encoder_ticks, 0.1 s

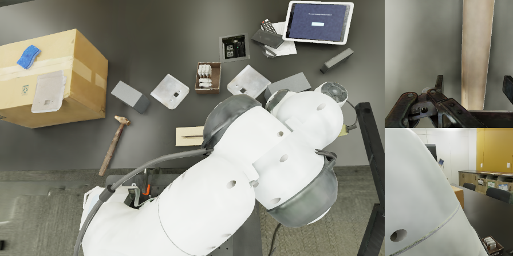R joints -52 61 3 -95 -7 157 -60, 415 -476 17, 0 0 -100, -26 97 0, 76. Camera 147 -203 954, 28 20 -94, 3 -98 -20
1457,2747,2084,967,1971,3837,1371,76

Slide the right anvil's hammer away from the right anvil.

1457,2747,2084,967,1971,3837,1370,72
